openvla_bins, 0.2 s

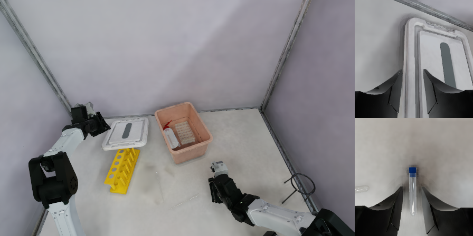R 171 319 836, -17 -5 98, 96 -22 16, 31. L -380 55 987, 7 -13 99, 90 -43 -12, 35. Camera 853, -3 -68 -73

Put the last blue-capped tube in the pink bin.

128 126 127 130 129 128 95 128 128 128 128 128 128 102
